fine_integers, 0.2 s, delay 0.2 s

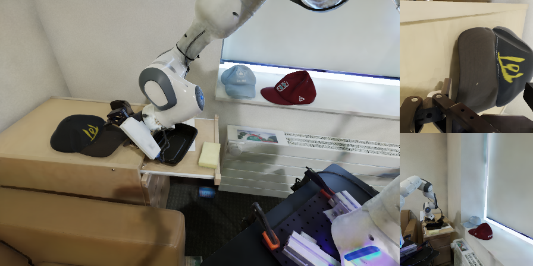R 649 349 57, 56 61 -55, 38 40 83, 86. Camera 81 410 506, 62 -46 -64, -55 -83 7
64899,34872,5720,9149,23322,12515,8560

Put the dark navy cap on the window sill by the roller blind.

66352,36176,4680,8717,22402,13587,8557
